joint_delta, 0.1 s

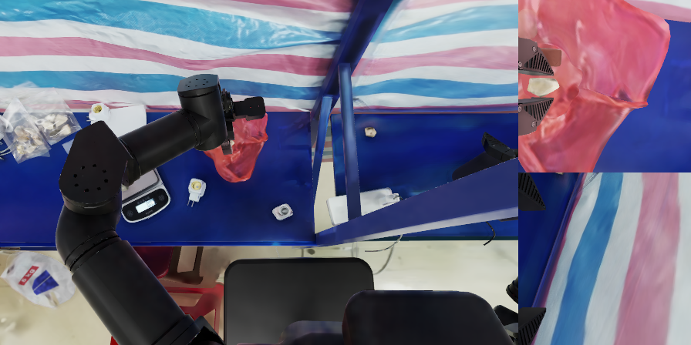R joints 2 -22 -34 -119 10 56 68, 484 -440 158, 75 32 -58, 38 -92 -2, 108. L joints 85 137 62 -91 36 49 -47, 481 249 22, 0 0 -100, -99 -15 0, 27. Camera 172 155 951, 23 0 -97, 0 -100 0

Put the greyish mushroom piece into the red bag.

L458484494465489508466501
